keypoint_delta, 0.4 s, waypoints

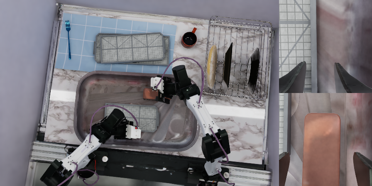R 77 1399 201, -81 59 3, 6 3 100, 69. L -57 1452 12, 68 73 -7, -5 -4 -100, 32. Camera 1505, 0 99 14, 100 0 0

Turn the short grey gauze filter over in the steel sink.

R500500500500500496500500504 L501529503506496499507493508
